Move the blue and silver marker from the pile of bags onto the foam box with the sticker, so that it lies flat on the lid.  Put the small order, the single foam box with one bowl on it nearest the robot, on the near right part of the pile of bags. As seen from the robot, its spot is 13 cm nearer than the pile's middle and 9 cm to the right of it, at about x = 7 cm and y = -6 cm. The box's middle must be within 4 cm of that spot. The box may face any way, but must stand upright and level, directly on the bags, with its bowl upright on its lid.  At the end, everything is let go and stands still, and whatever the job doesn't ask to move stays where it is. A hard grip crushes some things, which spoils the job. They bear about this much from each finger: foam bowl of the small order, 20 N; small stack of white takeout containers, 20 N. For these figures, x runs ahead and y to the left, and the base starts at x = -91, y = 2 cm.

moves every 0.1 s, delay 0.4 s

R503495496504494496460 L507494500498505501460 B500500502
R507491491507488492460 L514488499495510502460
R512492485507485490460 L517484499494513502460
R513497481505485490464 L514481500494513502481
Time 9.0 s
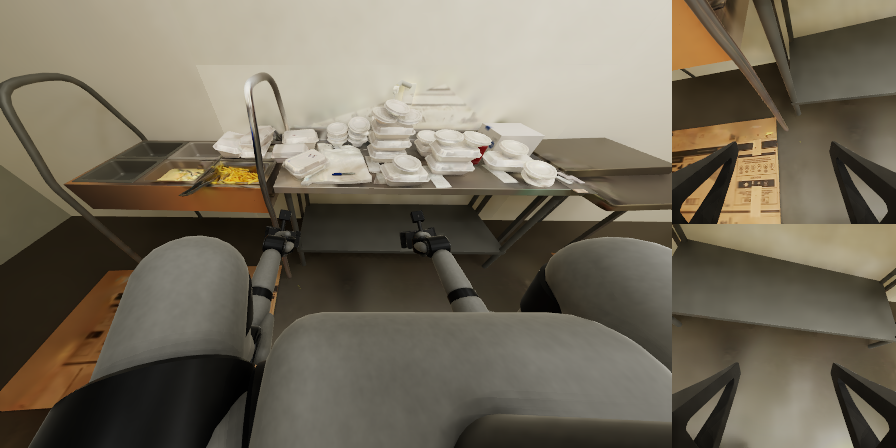C546 R582657385509567574598482504089e577602266 L442655386486565575597523498089e452601268

R511495483506485490480 L513481500494513503500
R510492486507485490494 L515483499494513503500
R511492485507485489500 L515483499494512503500
R512493485507485489500 L515483499494512502500
R511493485507485490500 L515482499494513502500
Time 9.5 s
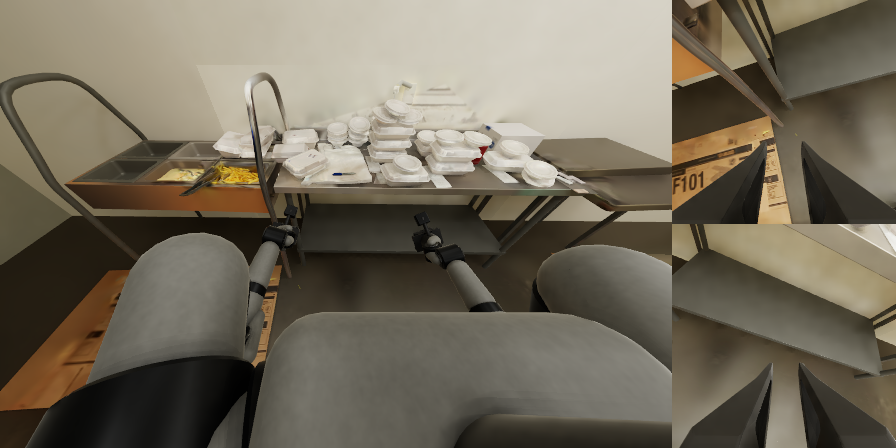C546 R585649382498554584591466524018e586601258 L450649385498572569594525477033e446598269

R511493485507485490500 L514482499494513503500
R511493485507485489500 L513483499494512503500
R511494485507485489500 L514483499494512502500
R513496485506486490500 L514482498494512502500
R513496485506486490500 L513482498494512503500
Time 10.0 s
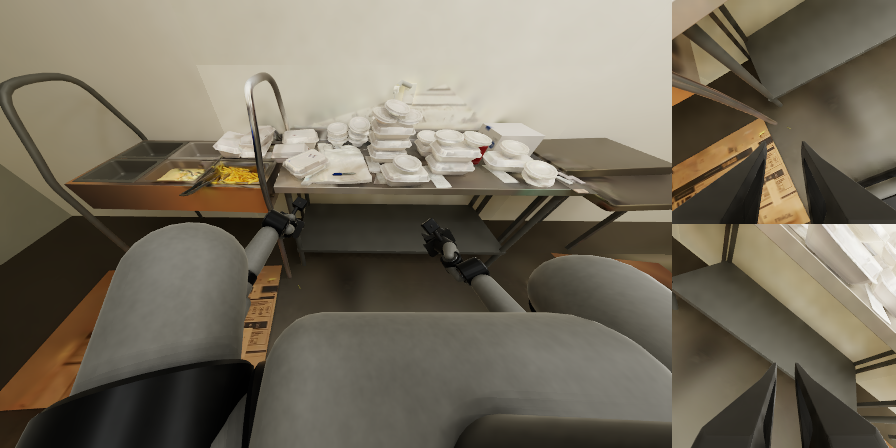C546 R589641377482540590575447539018e597596250 L459640385509579561586525455033e439590274

R512495486506486489500 L513482499495512503500
R511495486506486489500 L512482499495512503500
R511493486507485489500 L511483498494512503500
R512492487507485490500 L510483499494512503500
R514487491508486490500 L508483499494511504500
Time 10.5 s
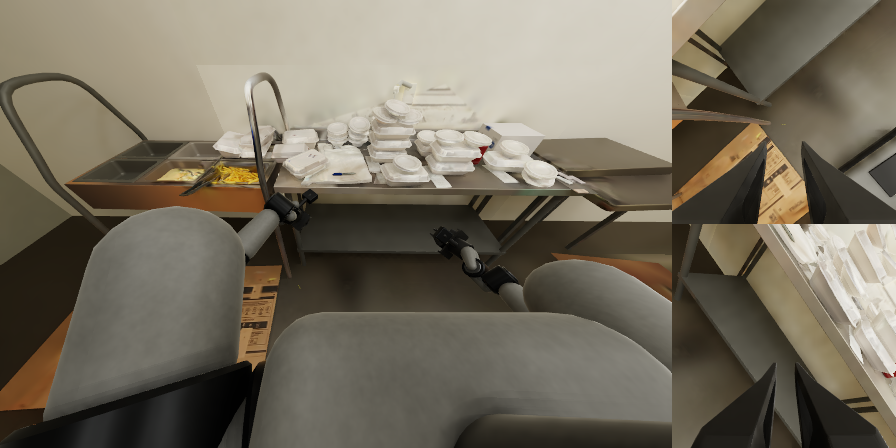C546 R593635371464531588553429546018e604590248 L469632384520584550573522435033e434580281

R513485493509486489500 L509483499494511504500
R513486492509486489500 L510483499494511503500
R513487491509486490500 L510483500494511503500
R512486492509487490500 L512483499494512503500
R512485493509487491500 L514482499494512503500
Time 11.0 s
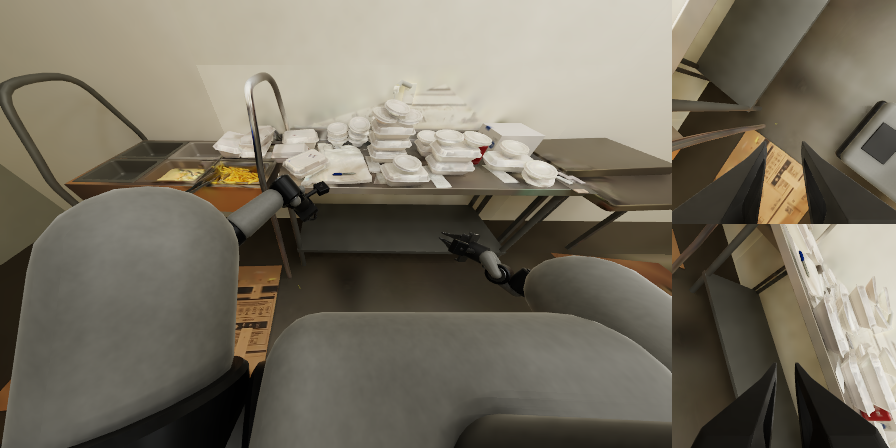C546 R596630364445526579526415546018e608584252 L478623383526590536555517418033e432567288

R509486492509486491500 L514481500495512502500
R509487493509486491500 L514482500495512502500
R508485494509486492500 L513484499494511503500
R506484494507488491500 L515484499494512503500
R505494496505492494500e491524507 L509491501497507502500
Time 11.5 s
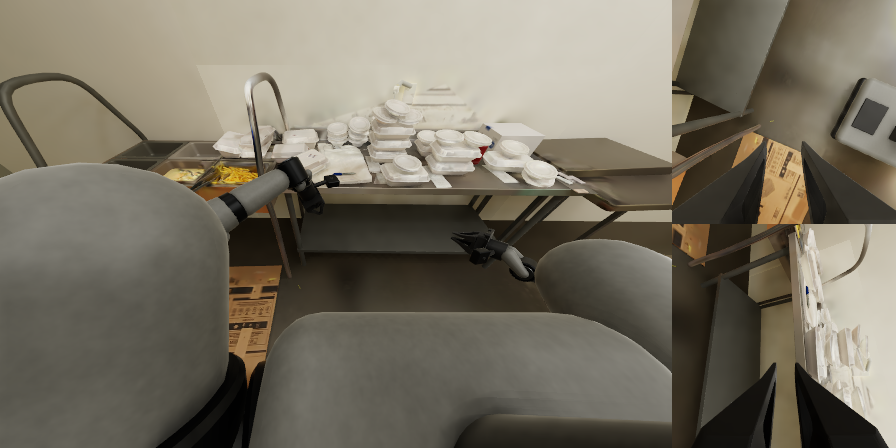C546 R602624358430526567498406535018e609581261 L485615382528594521536510407033e434556295

R505496493505493494500e495528503 L507493499496507502500
R498506496504493499500 L504499498496504501500
R501504492503493495500 L507496499497507502500
R505506493502495495500 L504500498497505501500
R506505497502495498500 L501502500
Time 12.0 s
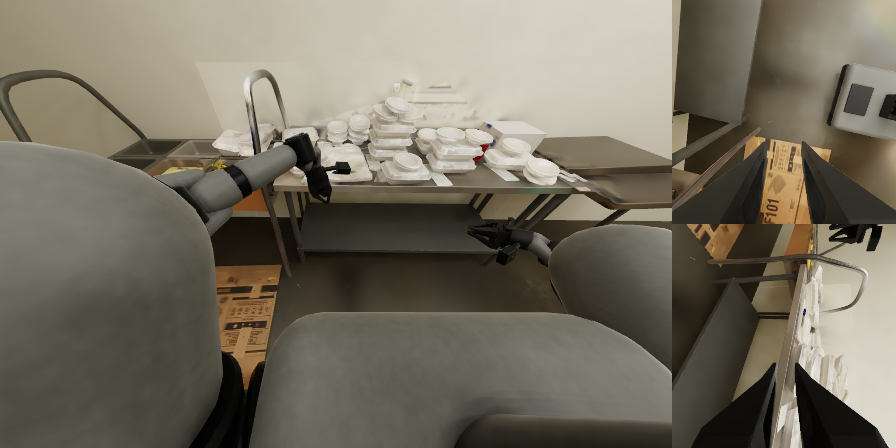C546 R606610355422528556480404521018e609577267 L491602382527596508519503402033e438545300

R504508500 L498505500
R503507500 L497507499
R504506500 L497504500e500499500
R503504500 L497502499e500495500
R502502500 L496498502
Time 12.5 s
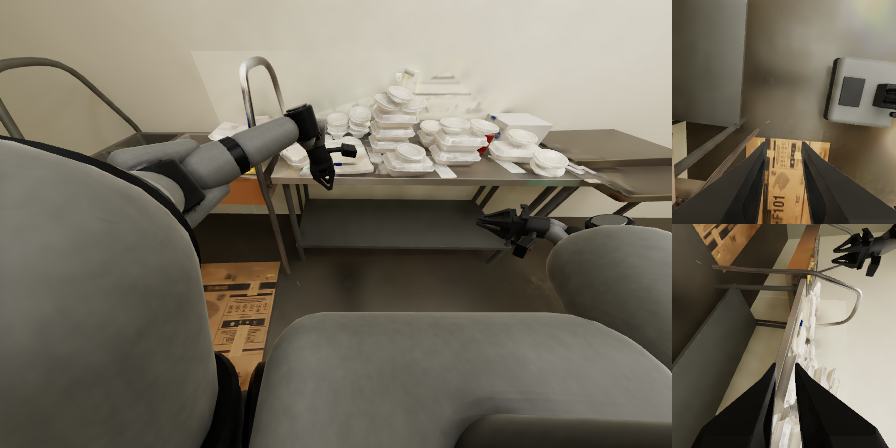C546 R605598353418529549476404515018e612571266 L494588381526596504512501401033e440535301

R502501500 L497499501
hold
hold
hold
hold
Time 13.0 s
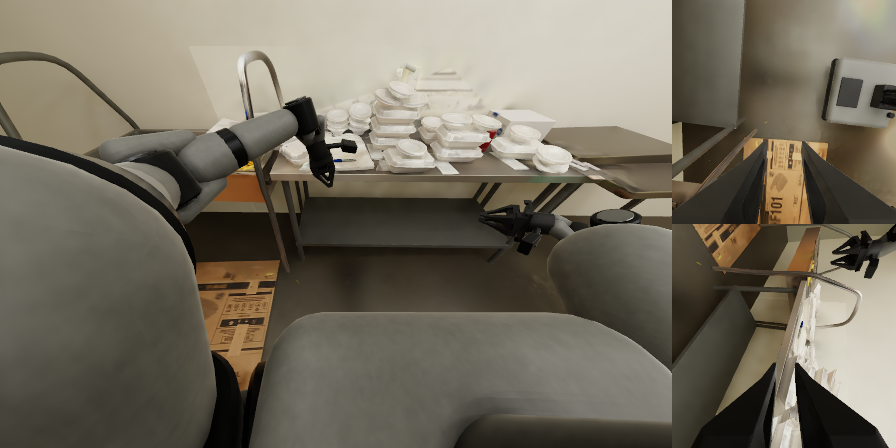C546 R606597353418529549475404515018e613570267 L494587381527596503513500401033e440534301

L500502500
hold
hold
hold
hold
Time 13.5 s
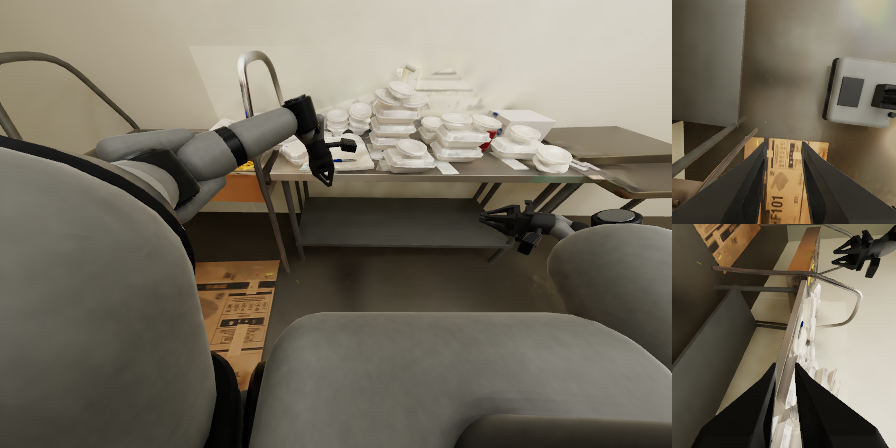C546 R606597353418529549475404515018e613570267 L493587381526596504513500401033e440534302

B505499500
B510499499
B515498499
B518497499
B519496500
B519496500
B519496499
B519496499
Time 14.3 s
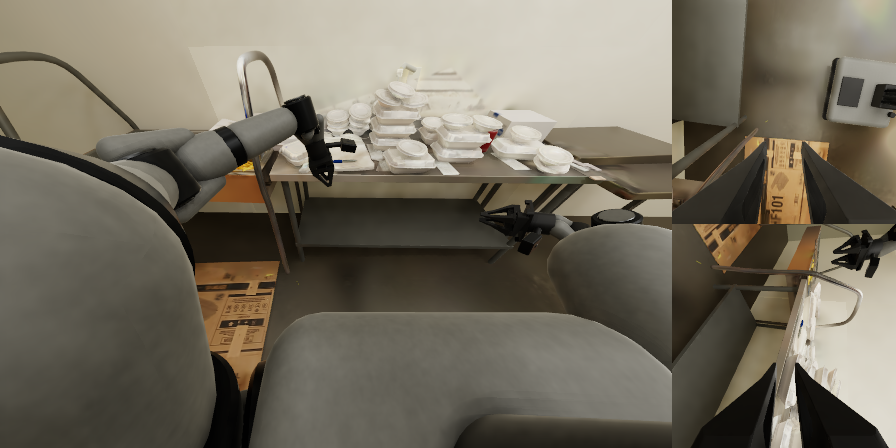C546 R606597353418529549475404515018e613570267 L493586381526596504513500401033e440534301

B518496499
B518496500
B518497500
B519497499
B519497499
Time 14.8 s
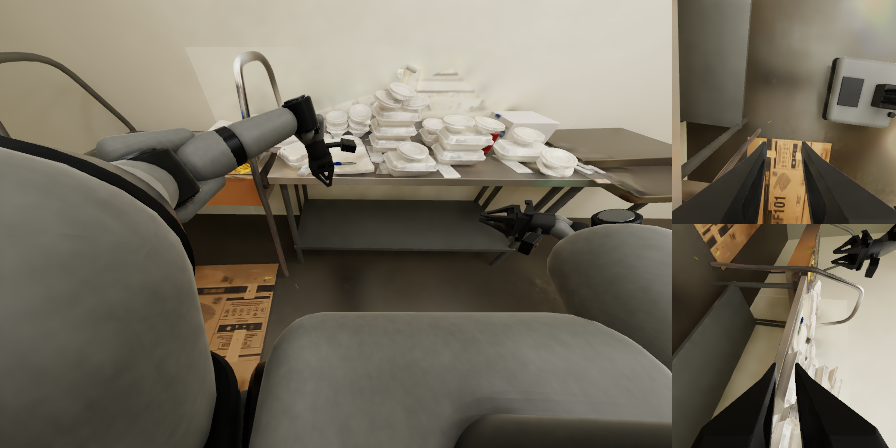C546 R606597353418529549475404515018e613570266 L493586381526596504513500401033e440534301

B519496499
B519496500
B519496500
B519496499
B519496499
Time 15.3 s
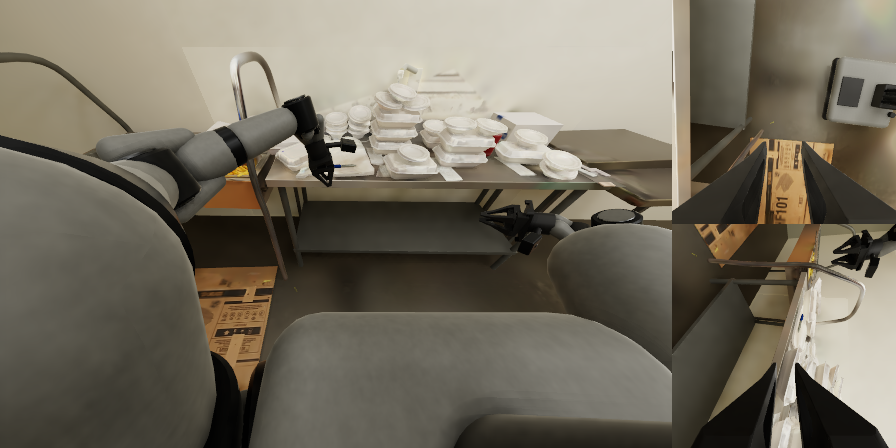C546 R606597353418529549475404515018e613570266 L493586381526596504513500401033e440534301

B519496499
B519496499
B519496499
B519496499
B519496499
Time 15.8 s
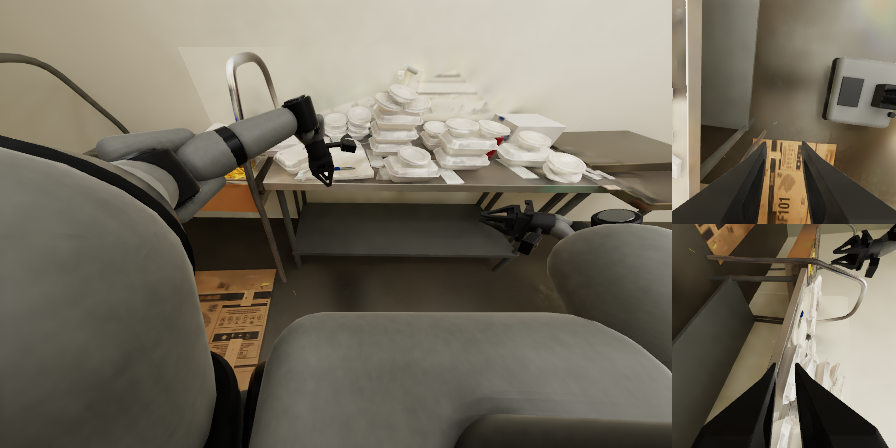C546 R606597353418529549475404515018e613570267 L493586381526596504513500401033e440534301

B518496499
B518496499
B518496499
B519497499
B519497499
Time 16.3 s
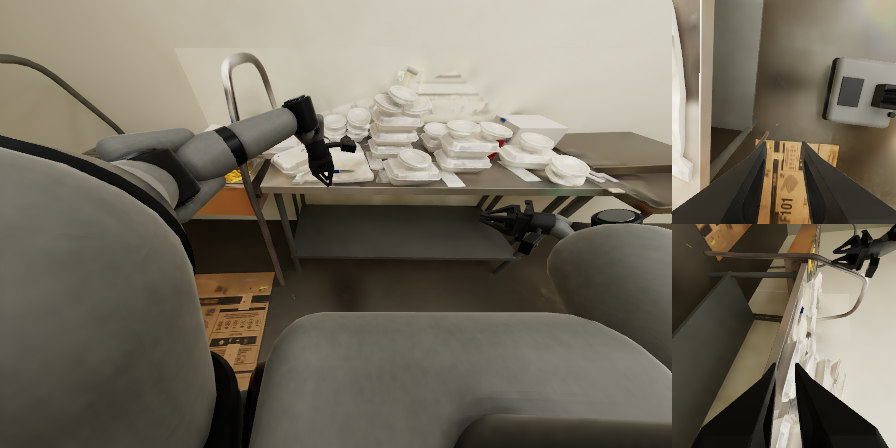C546 R606597353418529549475404515018e613570266 L493586381526596504513500401033e440534301

B519497499
B519496499
B519496499
B519496499
B519496499
